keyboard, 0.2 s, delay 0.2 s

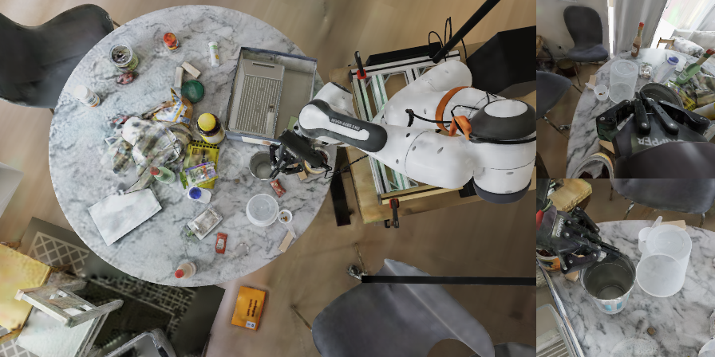R 19 1204 189, -53 58 -62, -80 -11 59, 7. Camera 1356, 0 99 14, 100 0 0

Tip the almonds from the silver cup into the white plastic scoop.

> a2 f6 x1
